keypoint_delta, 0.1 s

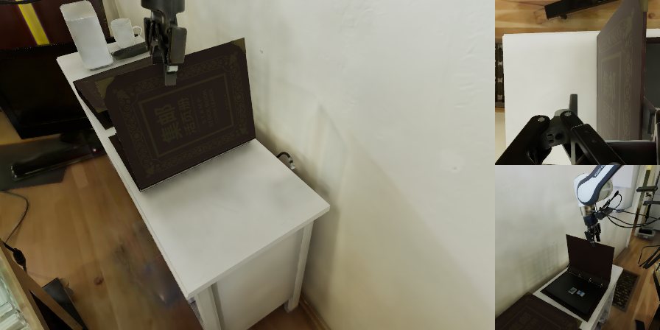R -169 296 559, -14 95 -27, -56 15 82, 59. Camera 570, -2 69 72, 100 3 0

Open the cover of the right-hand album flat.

R521500457485517536488492529
